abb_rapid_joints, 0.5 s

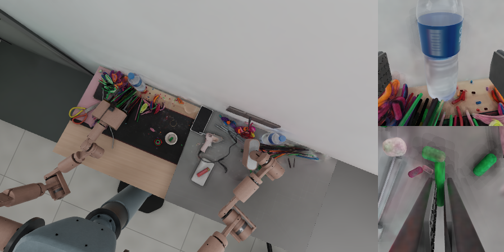R joints -36 62 93 -38 16 93 54, 582 -576 31, 5 2 -100, -98 -21 -5, 5. L joints -95 -101 129 -90 54 36 -49, 651 150 134, 95 -20 -24, -21 -98 -1, 81. Camera 534 -262 1249, 7 3 -100, 33 -94 0
T_ROB_R: MoveAbsJ [-36.5,61.5,93.2,-37.9,16.0,92.8,53.8], vmax, fine, tool0;
T_ROB_R: g_MoveTo 4.7;
T_ROB_L: MoveAbsJ [-94.9,-100.6,129.2,-89.6,53.9,36.5,-49.3], vmax, fine, tool0;
T_ROB_L: g_MoveTo 81.4;

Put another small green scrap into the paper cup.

T_ROB_R: MoveAbsJ [-36.1,61.2,92.5,-44.3,16.6,99.1,55.7], vmax, fine, tool0;
T_ROB_R: g_MoveTo 2.0;
T_ROB_L: MoveAbsJ [-95.0,-100.8,129.4,-89.6,54.0,36.9,-49.0], vmax, fine, tool0;
T_ROB_L: g_MoveTo 81.8;
